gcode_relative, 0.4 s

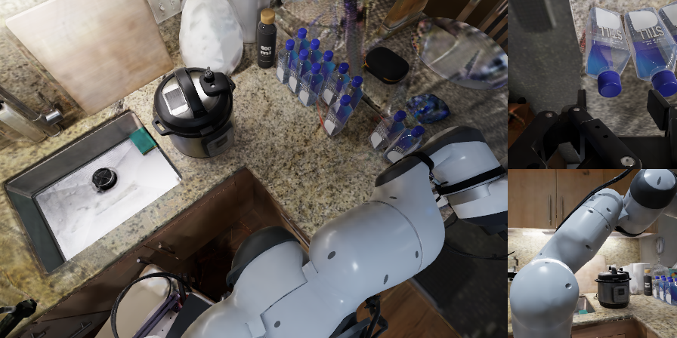R 719 -446 387, 39 -24 -89, 52 85 0, 61. Camera 235 -37 1068, 35 18 -92, 45 -89 0

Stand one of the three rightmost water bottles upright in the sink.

G91 G1 X-0.5 Y0.2 Z0.7 A0.0 B0.0 C0.0 S59.9
